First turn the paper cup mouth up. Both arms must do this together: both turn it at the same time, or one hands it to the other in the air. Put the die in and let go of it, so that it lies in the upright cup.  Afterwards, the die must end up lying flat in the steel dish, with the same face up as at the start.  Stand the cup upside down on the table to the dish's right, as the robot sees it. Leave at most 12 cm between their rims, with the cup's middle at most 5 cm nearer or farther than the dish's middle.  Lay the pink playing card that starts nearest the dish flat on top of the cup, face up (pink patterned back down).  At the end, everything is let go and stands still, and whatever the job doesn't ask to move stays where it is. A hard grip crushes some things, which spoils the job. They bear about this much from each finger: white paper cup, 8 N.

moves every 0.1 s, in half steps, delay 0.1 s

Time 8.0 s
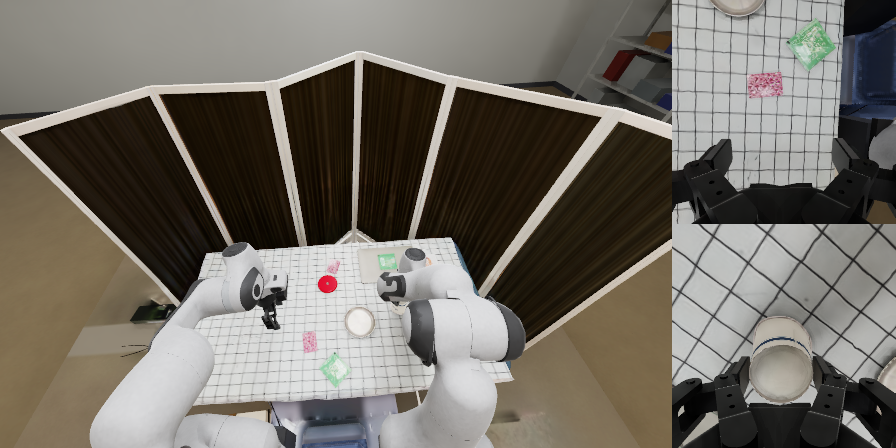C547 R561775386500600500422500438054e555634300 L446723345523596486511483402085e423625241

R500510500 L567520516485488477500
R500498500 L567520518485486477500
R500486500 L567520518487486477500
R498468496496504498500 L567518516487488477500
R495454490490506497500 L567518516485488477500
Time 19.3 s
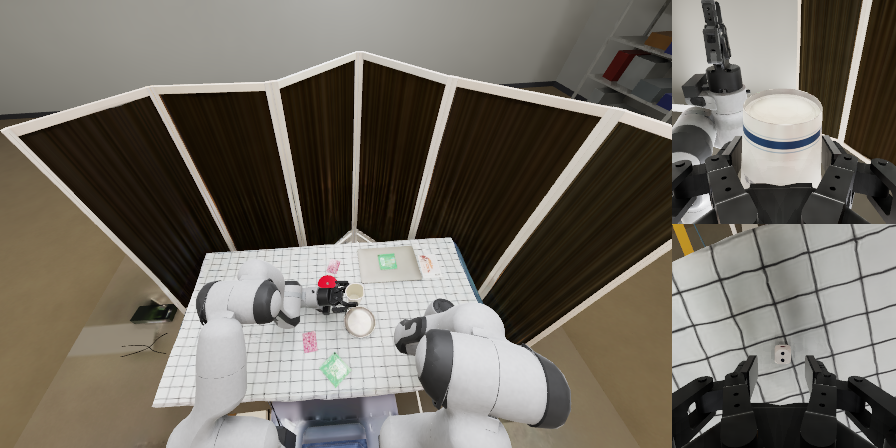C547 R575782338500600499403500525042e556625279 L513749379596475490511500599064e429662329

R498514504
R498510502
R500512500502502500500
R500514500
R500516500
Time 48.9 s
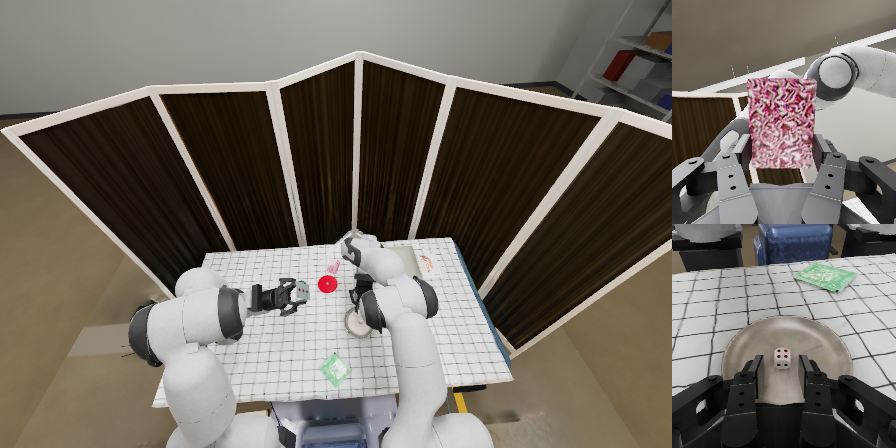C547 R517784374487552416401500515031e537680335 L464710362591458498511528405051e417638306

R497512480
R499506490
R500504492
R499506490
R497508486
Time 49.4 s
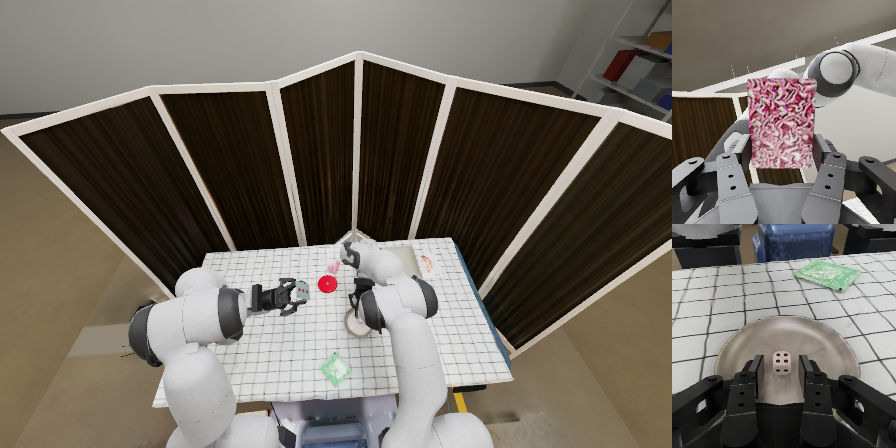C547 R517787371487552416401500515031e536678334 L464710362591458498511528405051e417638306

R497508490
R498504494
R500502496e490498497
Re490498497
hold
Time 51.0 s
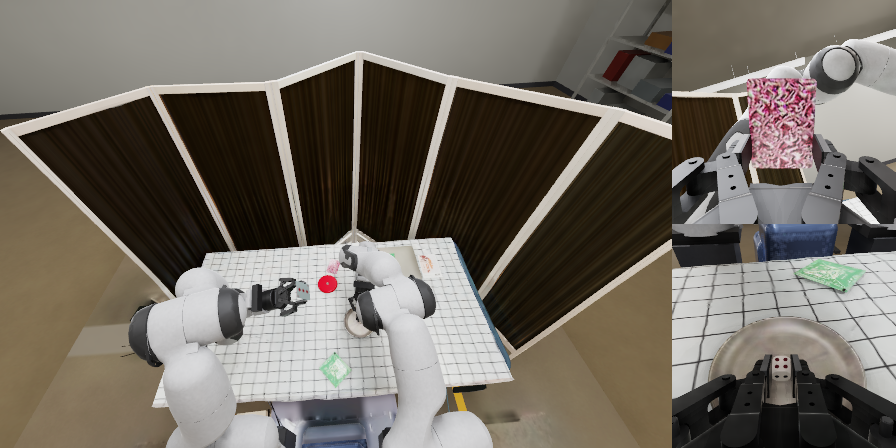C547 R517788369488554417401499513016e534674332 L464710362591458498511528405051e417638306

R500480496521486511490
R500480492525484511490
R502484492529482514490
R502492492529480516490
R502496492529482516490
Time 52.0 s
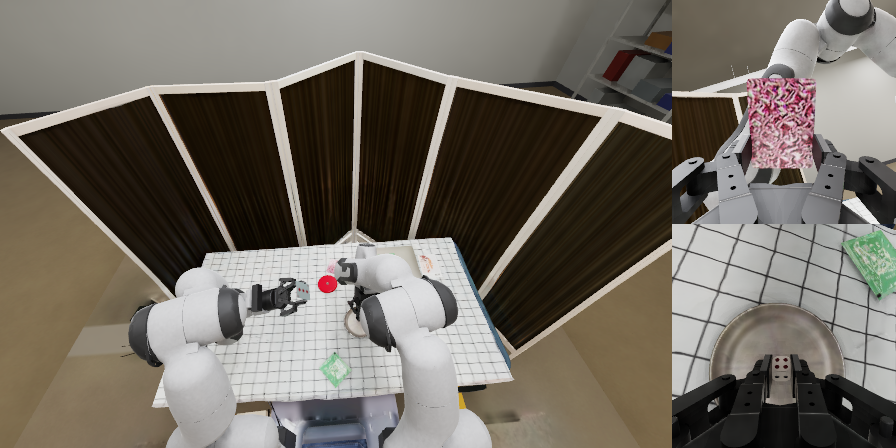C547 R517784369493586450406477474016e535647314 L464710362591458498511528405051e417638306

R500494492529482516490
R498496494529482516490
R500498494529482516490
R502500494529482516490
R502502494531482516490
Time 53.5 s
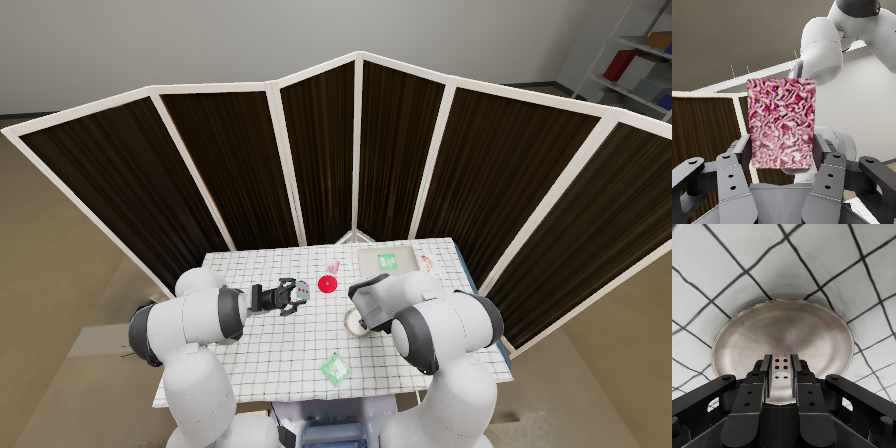C547 R518785368461591517445491417016e550635302 L464710362591458498511528405051e417638306

R498510500521486511490
R500508500516492509490
R502508504510496507490
R494504502510494503490
R496504500506496502490
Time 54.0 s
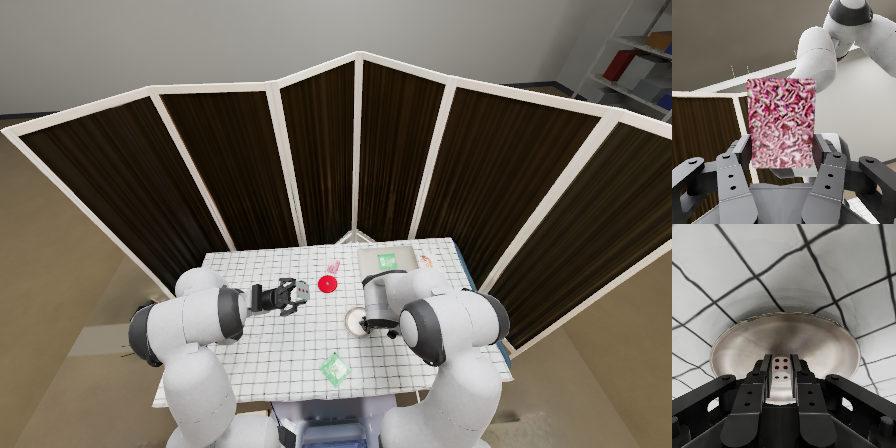C547 R518787368454586524452499413016e554637304 L464710362591458498511528405051e417638306

R502506500
R500500504500500502514
R498500502500500502514
R498500500500500500514
R500500500500500500506
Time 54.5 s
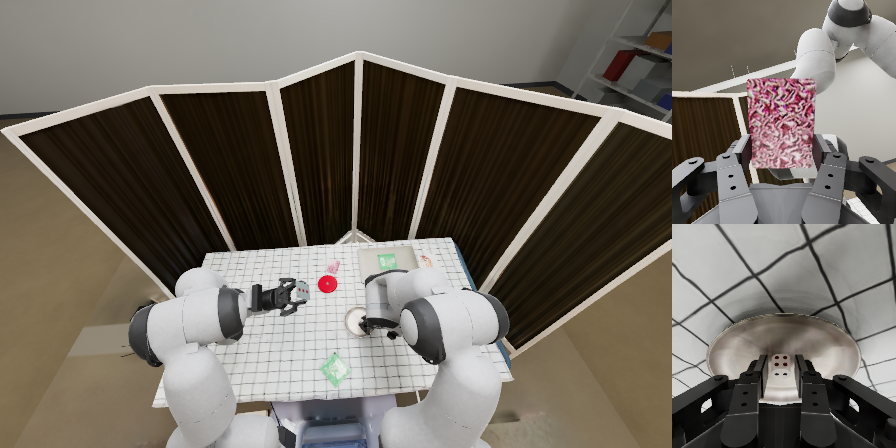C547 R518788368453585525452499412027e555637305 L464710362591458498511528405051e417638306

hold
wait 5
R502492498 L506504500
R506484496 L514506501
R510462493502496502540 L532512502
R511444491504494504540 L546516505
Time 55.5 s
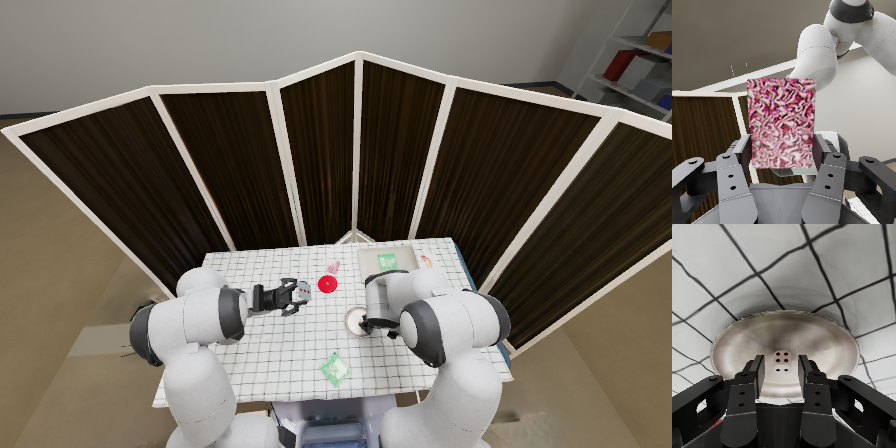C547 R519785367453585525453500412033e553635300 L467711362591458498511528405051e419638306

R507430490504492506537 L550518505
R499428490504490506527 L546518505
R495434490504490508518 L540516504
R494436492506488508509 L536514504
R494436494507486510500 L536512504
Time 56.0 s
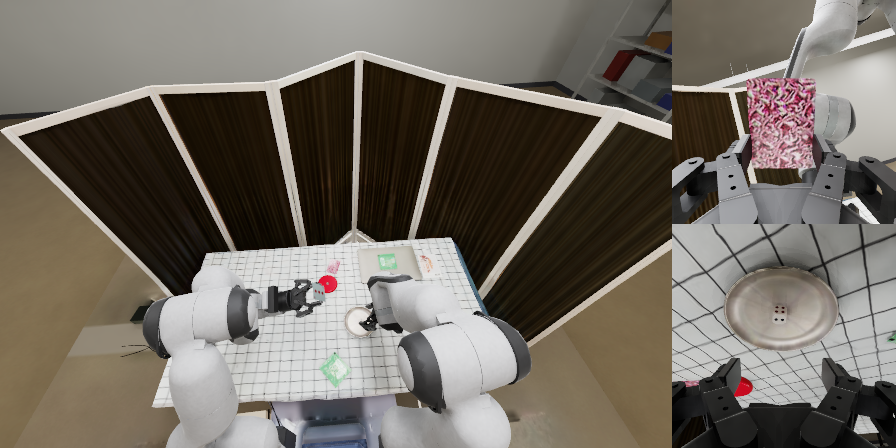C547 R518766366445580525461502408070e548626282 L480715363591458498511528405051e422639309

R494432498507488510500 L532514504
R496454496504492506500 L522510503
R496456494504490506500 L514508503
R492446496506488508500 L510504505
R494426498507488510500 L514506503
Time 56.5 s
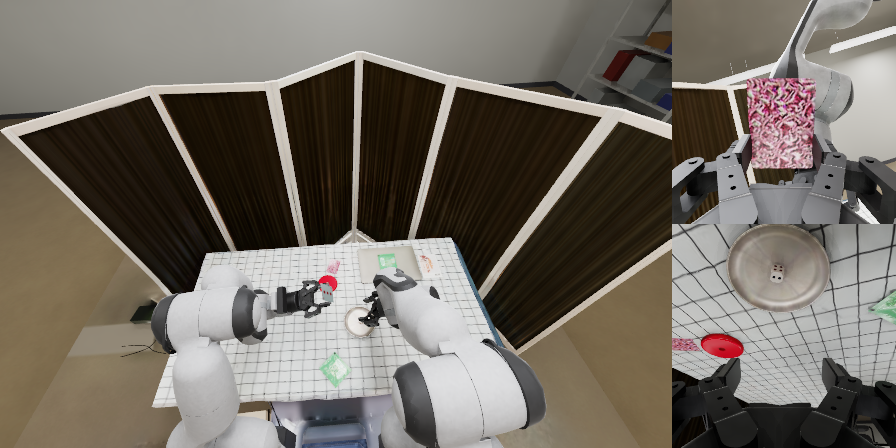C547 R516751366436573523471505404071e544624269 L485717363591458498511528405051e424640310

R496452496504492504500 L512506503
R488460491504490506500 L504504502
R484450495507486510500
R484428497509484513500
R480432495509482513500
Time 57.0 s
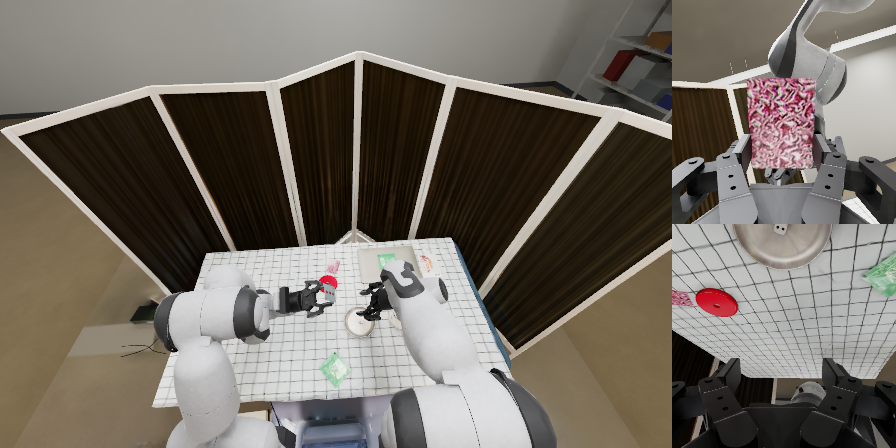C547 R512734365427566520481509402071e541623259 L487718363591458498511528405051e425641311

R469444490509480515500
R472450494509482513500
R472448494511482513500
R466444492511480513500
R468450492509482513500
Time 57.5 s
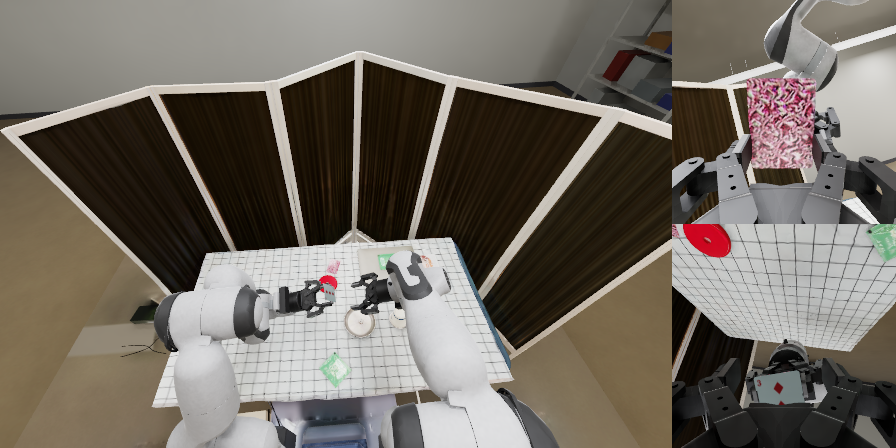C547 R503719363417554511498518402071e541623254 L487718364591458498511528405051e425641311

R476458497507486510500
R480466495507488510500
R484472497508490508500
R486478497506492506500
R488482499504494504500
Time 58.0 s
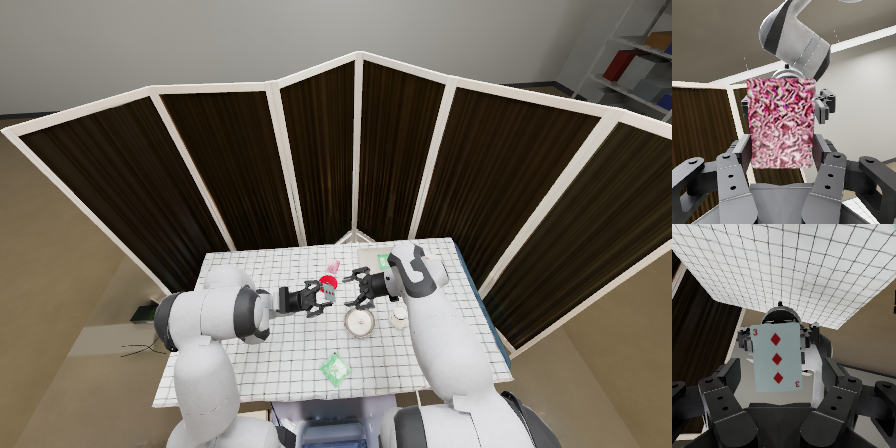C547 R498710362412547506506524403071e541623254 L487718364591458498511528405051e425641311

R494490500
R496494502502498502500
R494492500502496504500
R492488500502496504500
R494490502502496502500
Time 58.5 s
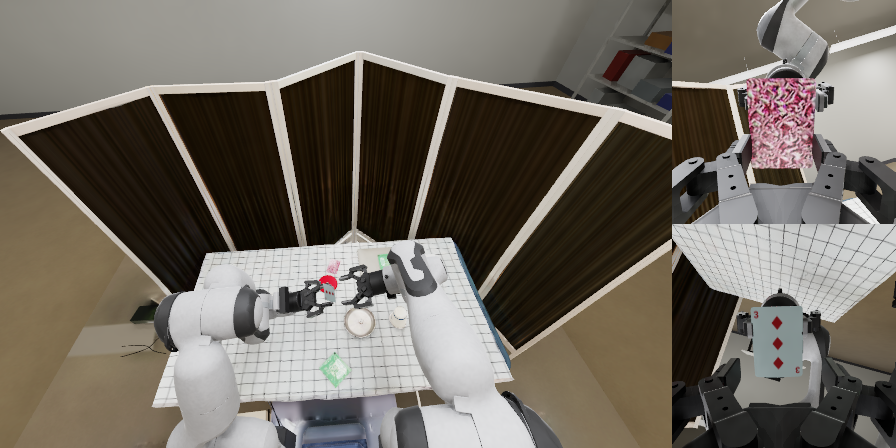C547 R495707361410543503510526404071e542623253 L487718364591458498511528405051e425641311

R494490502504496502500
R496494500
hold
hold
hold
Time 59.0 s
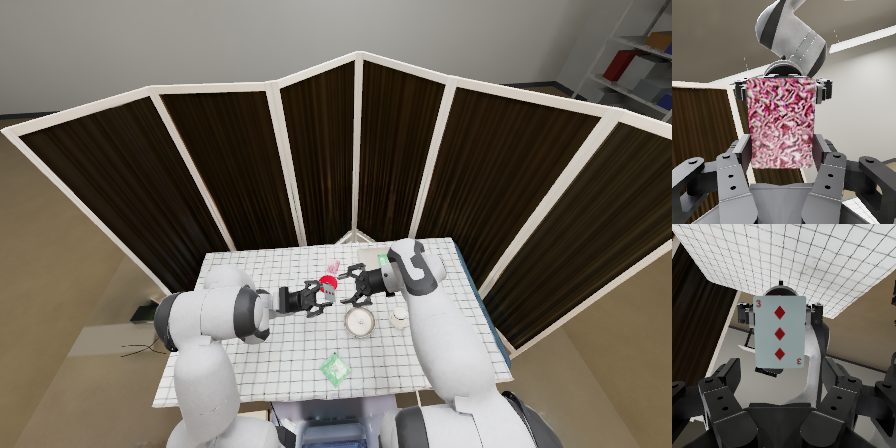C547 R494705361409542502511528405071e542623254 L487718364591458498511528405051e425641311

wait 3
R494504502
R488508503
R476514503
R470516504
R474514502
R480510503
R484508503
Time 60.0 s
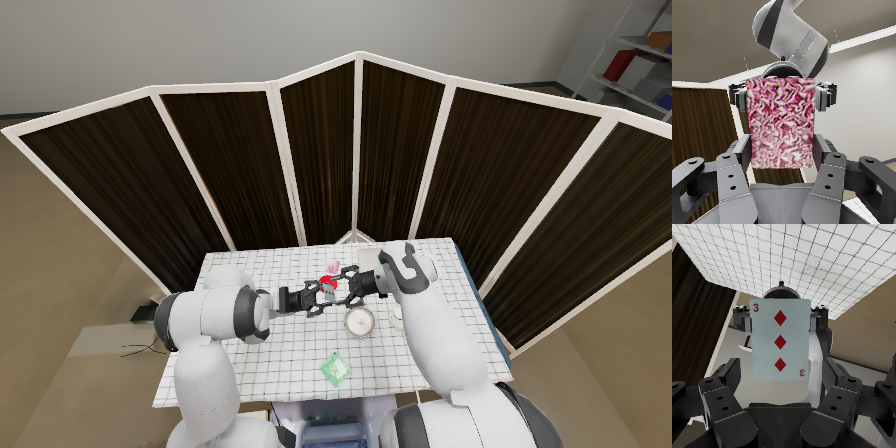C547 R488708361409542502511528405071e542623256 L487718364591458498511528405051e425641311

R484508503
R486508503
R488506503
R488506501
R488506501
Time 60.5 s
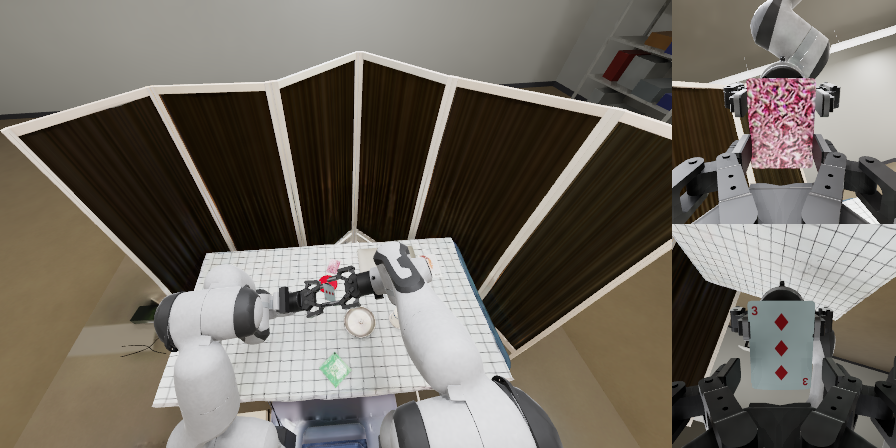C547 R485710362409542502511528405071e542623257 L487718364591458498511528405051e425641311

R492504502
hold
R498500502498500502476
R498500502498500500476
R498500500500500500479
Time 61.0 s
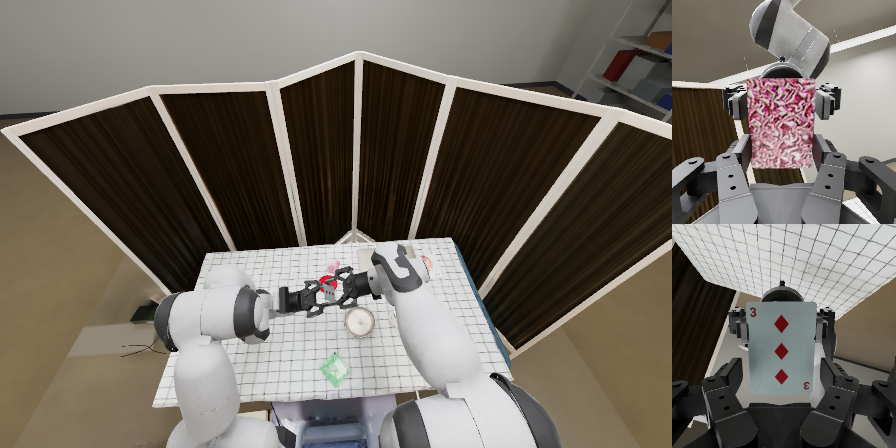C547 R484711362409542502511527404057e542623258 L487718364591458498511528405051e425641311

R500500500500500500489
R500500500500500500495
R500500500500500500495
R500500500500500500495 L502500498500500500519
L502500498500500500519
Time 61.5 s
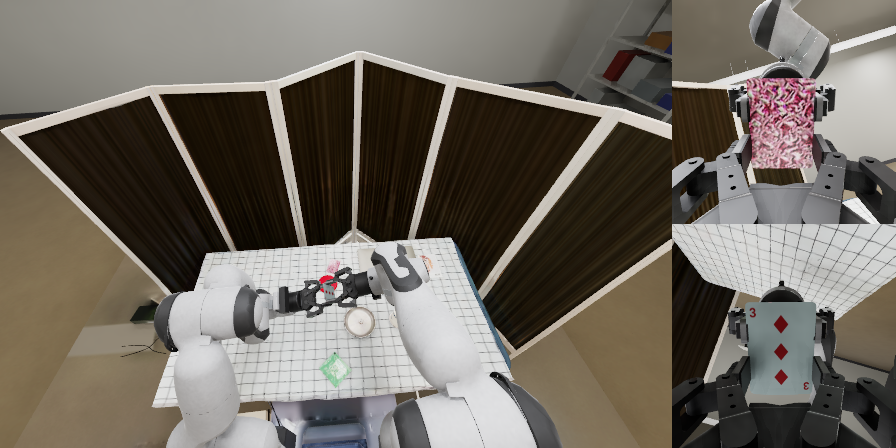C547 R484711362409542502511527404052e542623258 L486718364591458498511528405052e425641311

L500500498500500500518
L496500502500498500509
R504498500 L488500503
R508496500 L484498501
R522500501500500496490 L466494500
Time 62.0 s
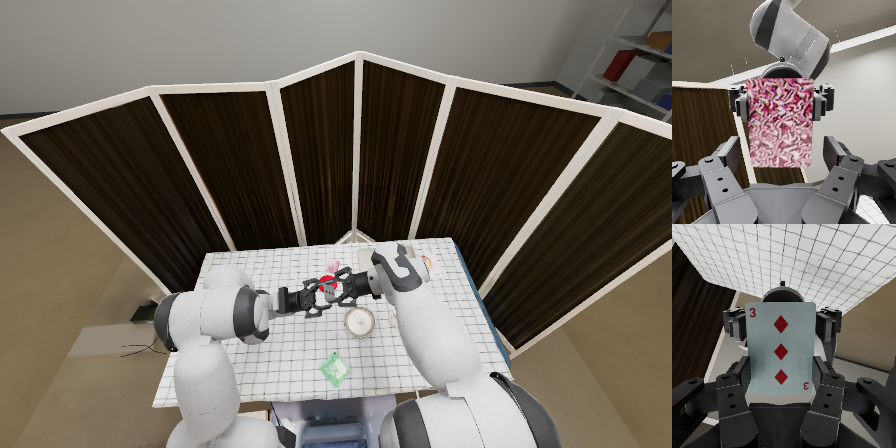C547 R484711362409542502511527404052e542623258 L485718364591458499512528405070e424641311

R534504500498500492490 L450490499
R546516505499500486490 L440488501500502500515
R552526509499498480490 L444488501500502500515
R553540513500500474490 L462492502500502500511
R551546515498500472490 L474494500
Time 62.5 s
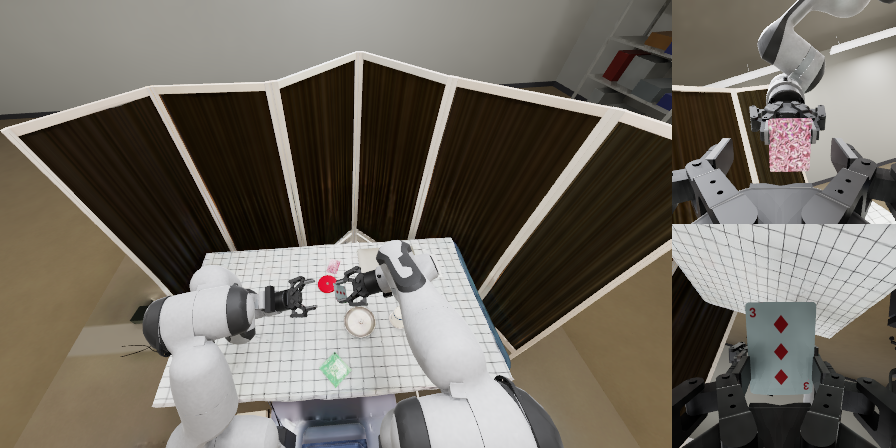C547 R495715364415553502514526404052e542623258 L473716364591458499511528405084e420640310

R549548513498500472490 L490498499
R551546515498498472490
R553546515500498472490
R551548515500498472490
R551548515498500472490
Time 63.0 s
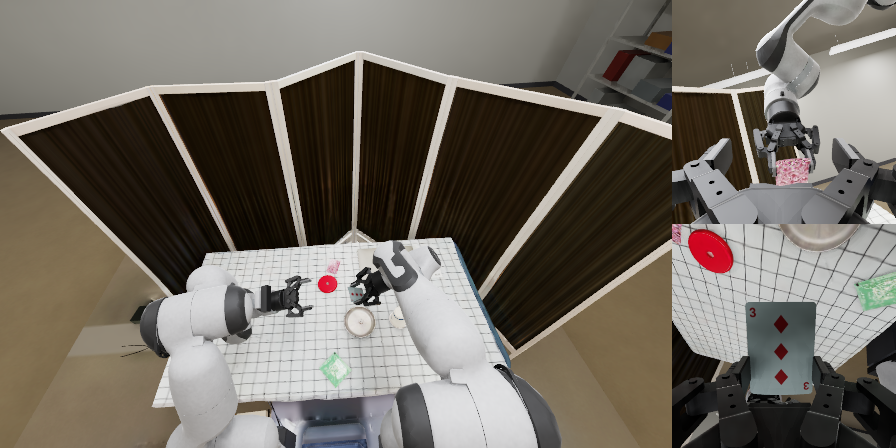C547 R510728368434575502521520404052e544623263 L471715364591458498511528405085e419640310

R551548515498500472490
R553546515500500472490
R553548515500500472490
R553548515498500472490
R553548515498500472490
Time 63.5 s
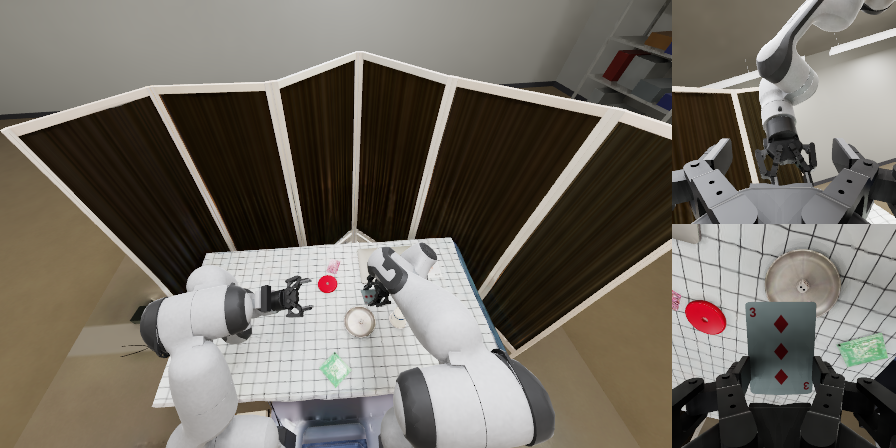C547 R523739372453588501525515404052e545623268 L471715364591458498511528404085e419640310

R553546517500500472490
R553546515500500472490
R553548513498500472490
R551546513498500472490
R531528510499500482490
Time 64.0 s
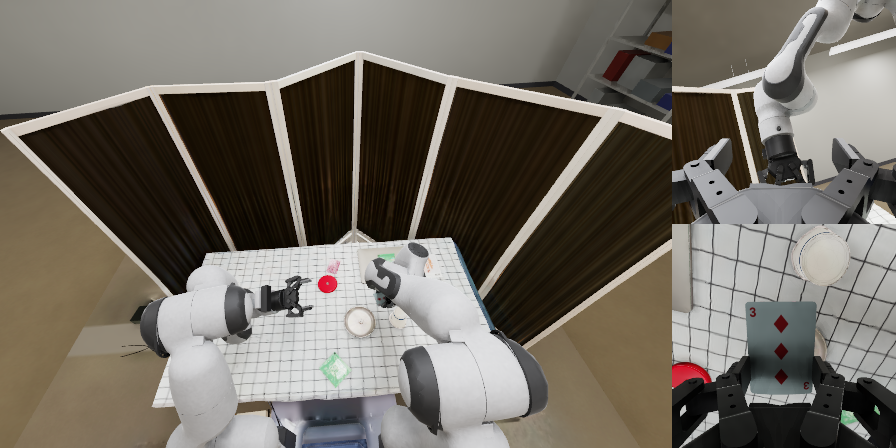C547 R537752375477597500527507404052e548625276 L471715364591458498511528404085e419641310

R525522509499500486490
R528522508499500486490
R531526510499500484490
R522522507501500488490
R518514507501500490490
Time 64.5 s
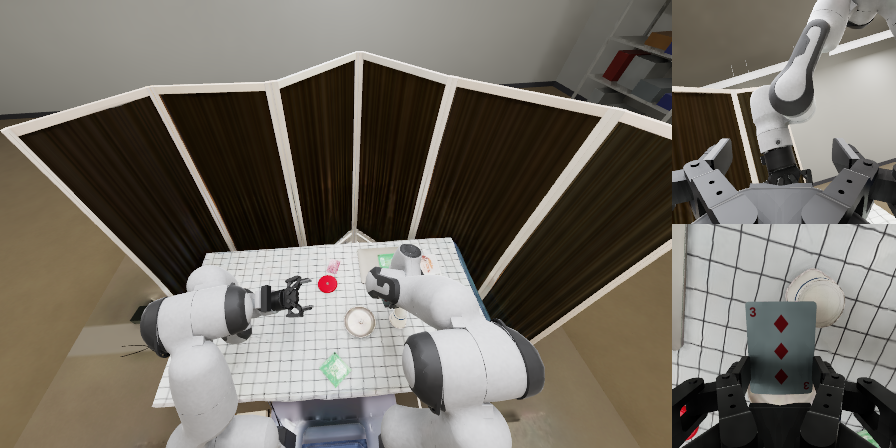C547 R545758378491600500528502404052e551626283 L471715364591458498511528404085e419641310

R516512503500500492490
R514514503498500492490
R514512505500500494490
R512510505500500494490
R510508503
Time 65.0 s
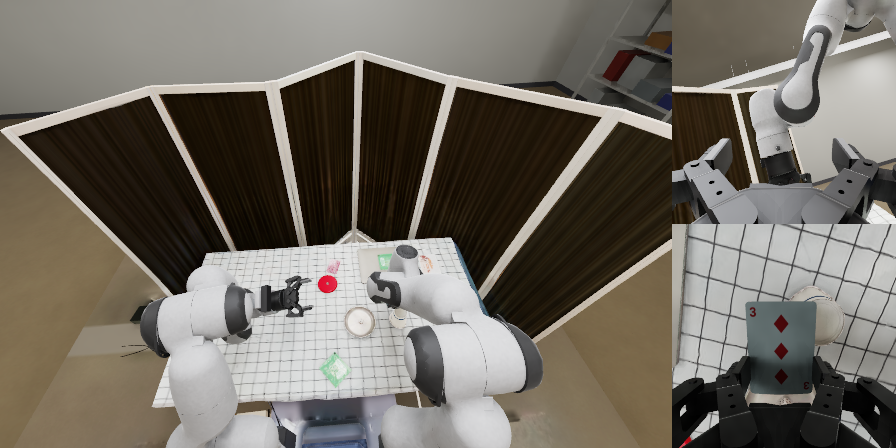C547 R548761379497600500528501404052e552627285 L471715364591458498511528404085e419641310

R508508502498500496490
R506508504498498496490
R506506502
R504504500
hold
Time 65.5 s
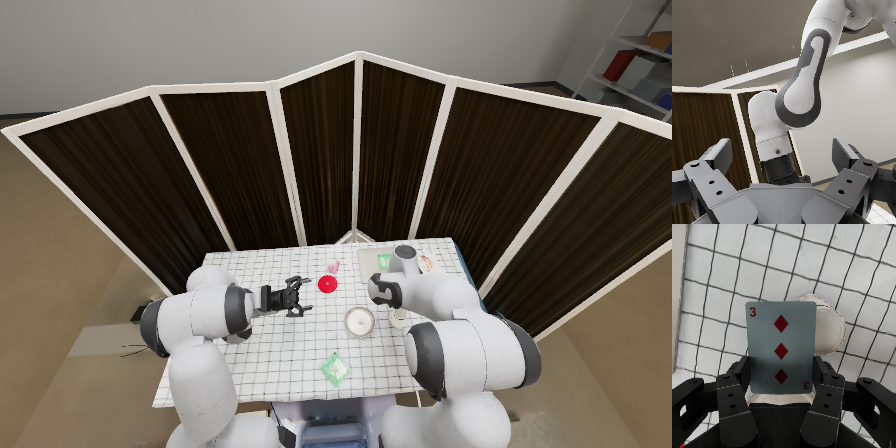C547 R549762379499600500529500404052e553628286 L471715364591458498511528404085e419641310

hold
R504504492
R507506486
R514512473
R518514469
R514512473
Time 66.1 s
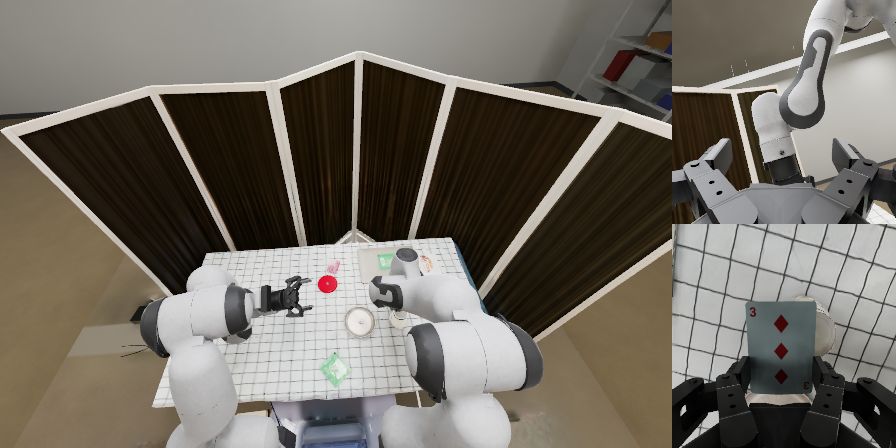C547 R551764374500600499529499404052e553627286 L471715364591458498511528404085e419641310

R509512482
R507512484
R509512484
R509510486
R504504492
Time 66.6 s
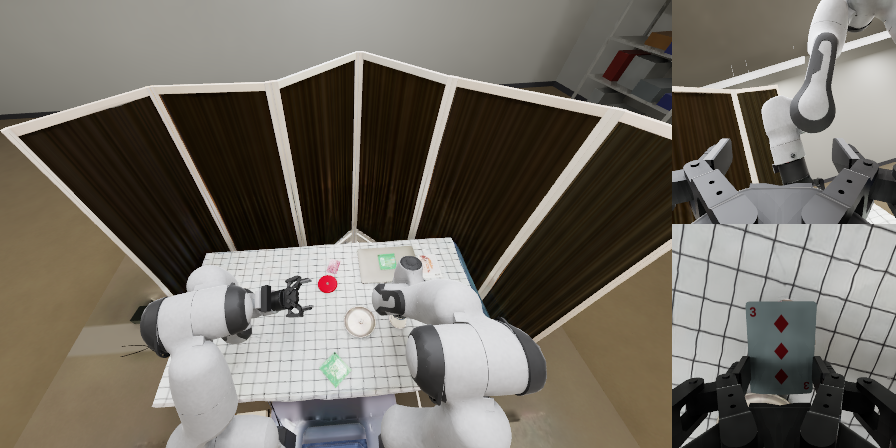C547 R553767371500600499529499404052e553627285 L471715364591458498511528404085e419641310

R502508494
R502512496
R502512498
R502510500
R502504500
